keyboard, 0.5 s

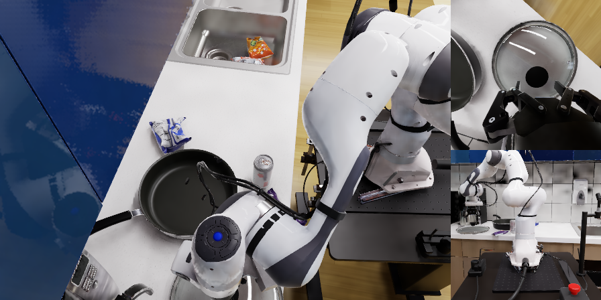R -13 826 198, 0 100 1, 39 1 -92, 87. Camera 898, 0 80 60, 100 0 0

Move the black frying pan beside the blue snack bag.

> f1 x1
